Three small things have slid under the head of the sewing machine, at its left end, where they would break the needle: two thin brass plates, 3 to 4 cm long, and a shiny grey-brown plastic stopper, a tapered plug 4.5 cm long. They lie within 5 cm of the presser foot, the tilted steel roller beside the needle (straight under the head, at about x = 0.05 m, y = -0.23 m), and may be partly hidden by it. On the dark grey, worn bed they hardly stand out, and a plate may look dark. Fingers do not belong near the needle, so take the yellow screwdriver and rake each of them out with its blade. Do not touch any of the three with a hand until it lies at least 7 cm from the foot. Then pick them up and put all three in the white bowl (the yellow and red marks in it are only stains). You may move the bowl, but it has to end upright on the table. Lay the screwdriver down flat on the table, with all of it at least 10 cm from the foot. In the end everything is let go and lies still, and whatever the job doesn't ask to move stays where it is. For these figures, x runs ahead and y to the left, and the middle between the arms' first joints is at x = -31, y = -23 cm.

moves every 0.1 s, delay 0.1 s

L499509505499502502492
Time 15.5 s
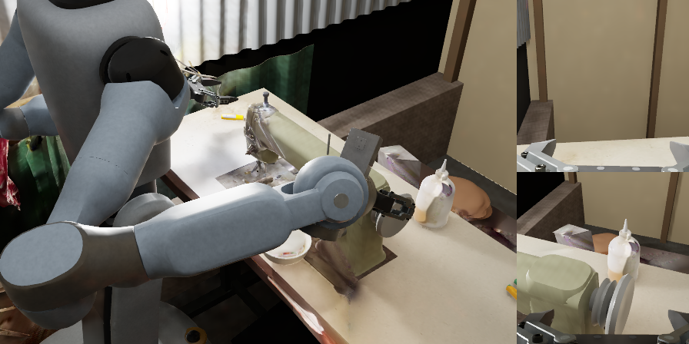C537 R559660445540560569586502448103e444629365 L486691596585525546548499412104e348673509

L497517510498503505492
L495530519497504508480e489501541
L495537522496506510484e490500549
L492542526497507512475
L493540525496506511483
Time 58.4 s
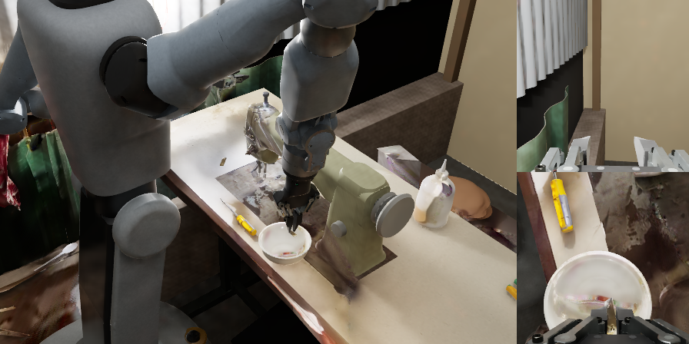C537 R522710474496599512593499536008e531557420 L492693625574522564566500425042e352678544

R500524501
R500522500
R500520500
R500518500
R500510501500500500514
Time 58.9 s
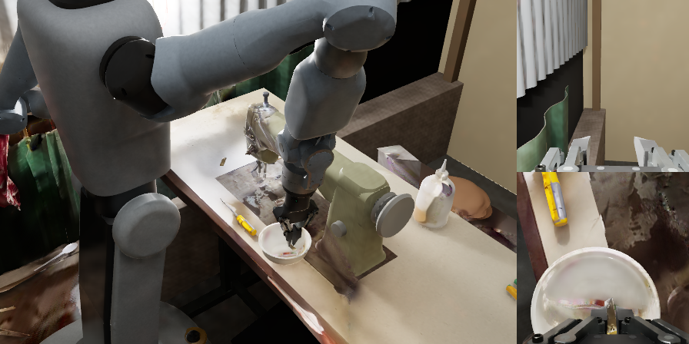C537 R522720474496599512593500536008e537565423 L492693625574522564566500425042e352678544

R500503501500500500511
R501500501500499500508
hold
hold
hold
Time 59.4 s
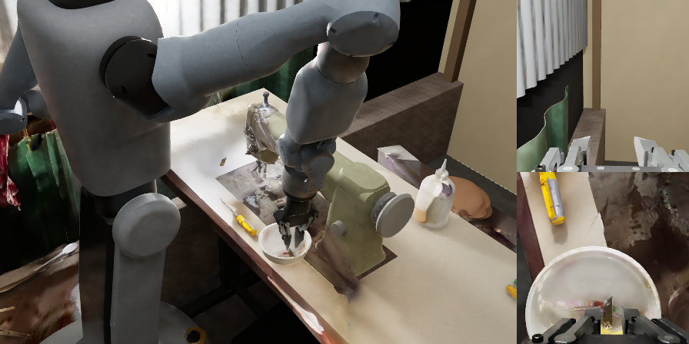C537 R523721474496599512593500537018e537565423 L492693625574522564566500425042e352678544

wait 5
R498488501
R496475502
R490464509501502500500
R484460514
R469476530502502500500
R458492544503504500500
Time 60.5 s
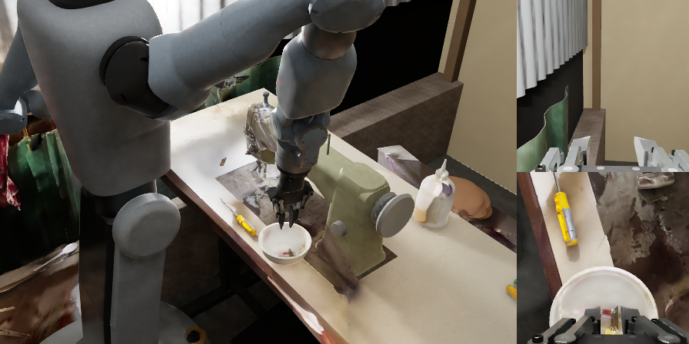C537 R518708479496599513594499534018e532558423 L492693625574522564566500425042e352678544

R447501548504504502500e525517548
R448503549504503502500e524516564
R450506549503503501500
R452507552503504502500
R454508553502506502500
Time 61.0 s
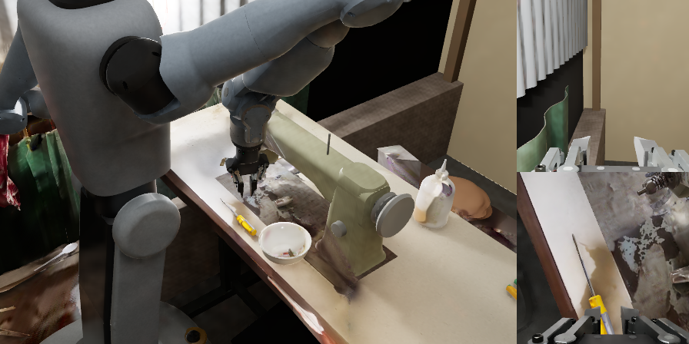C537 R492708507497598520597499524018e541569452 L492693625574522564566500425042e352678544

R460509557503509500500
R463510559503509500500
R465512559503509501500
R480513559503511500500e496547540
R492513556502512500500e499550526
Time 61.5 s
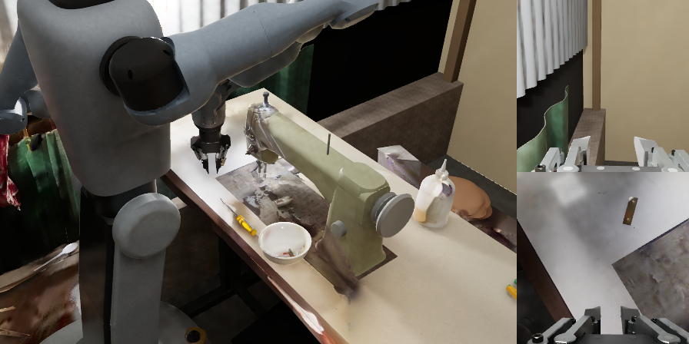C537 R474714536500597525600498507018e540585483 L492693625574522564566500425042e352678544

R505514554501514501506
R515514552501515500506
R519512542501513499507e499533506
R515509532501509499500e502535499
R507506515500505500500
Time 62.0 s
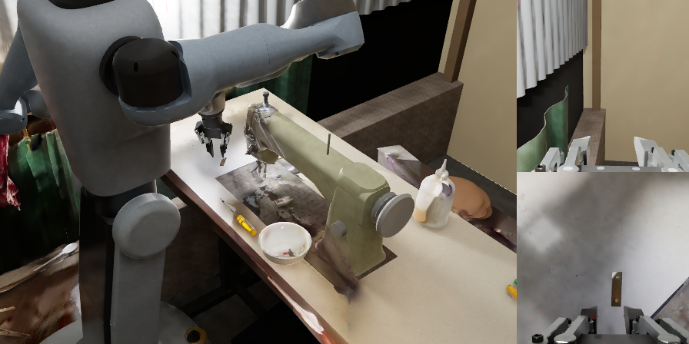C537 R478719558505596526599498486025e538601491 L492693625574522564566500425042e352678544

R504502505
hold
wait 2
R502505500
R503511502
R503513501e502518495
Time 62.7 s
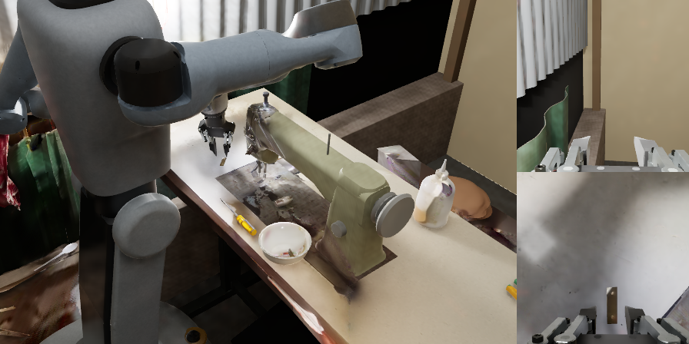C537 R479722561506596526599498484026e539607491 L492693625574522564566500425042e352678544

R503512500e503520493
R501509500
R501506501
R501505501
R501505500
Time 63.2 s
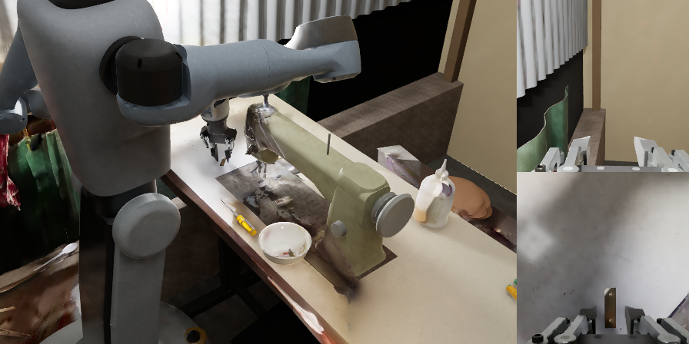C537 R480726561506596526599498484026e539613490 L492693625574522564566500425042e352678544

R500504499500500501474
R500504498500500501474e501505497
R500504497499501500484
R500503497500500500492
R500502497500500500492
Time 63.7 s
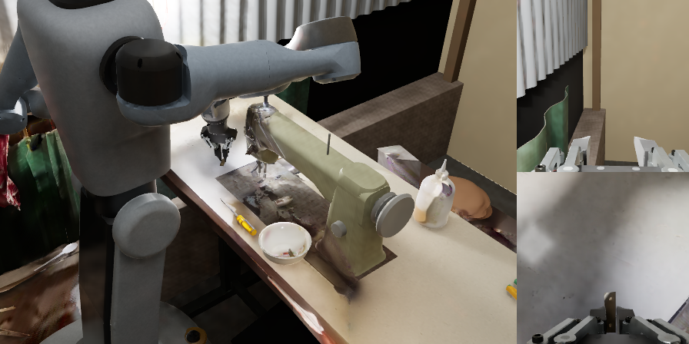C537 R480726562506596527599498483010e539613490 L492693625574522564566500425042e352678544

R500503496499500500492
R500503496
R500503496
R500502497
R500502497
R500502497
R500502497
R500502497
R500502497
R496491492
R493481487
R486474473500493501492
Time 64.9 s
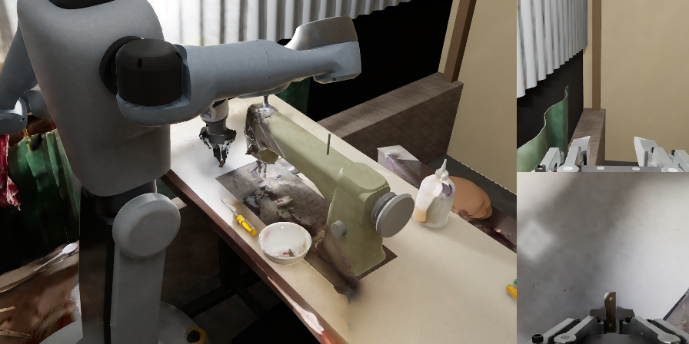C537 R479725559506597525599498483010e540612488 L492693625574522564566500425042e352678544

R482473460500488501492
R485478444499484501492e516485465
R491481436498481500492e516482457
R508484434497486500492
R521483438497491500492
